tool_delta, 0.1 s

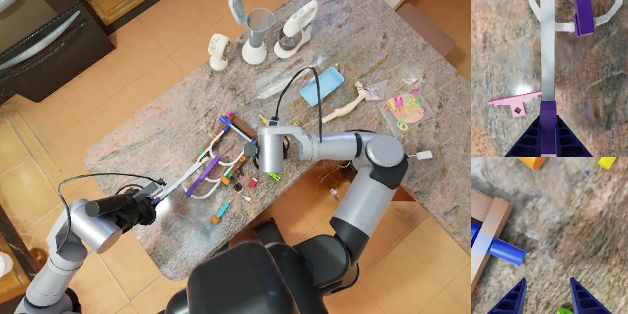R 130 900 170, 13 97 22, 98 -9 -18, 41. L -272 829 -11, 22 96 19, 66 0 -75, 14. Camera 960, 0 99 17, 100 0 0

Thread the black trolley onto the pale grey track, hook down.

R477482487503496483501 L500500500500500500486
